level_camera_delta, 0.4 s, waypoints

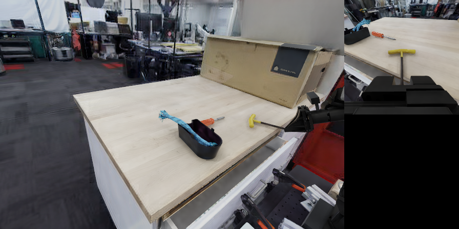R 557 382 633, -78 49 38, 46 4 89, 7. Camera 393, 4 48 88, 100 -8 0

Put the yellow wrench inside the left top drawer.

R478397484471519454493
